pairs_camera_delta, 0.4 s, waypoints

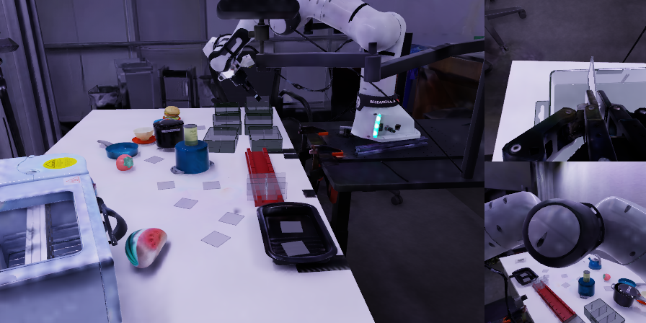R 76 -298 1920, 67 65 36, 10 41 -91, 7. Camera 534, 0 -92 -38

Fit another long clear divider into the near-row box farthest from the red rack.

position x=-1 y=+0 z=+0 rotation rx=-0.5 ry=+0.3 rz=+0.8 grip=-7
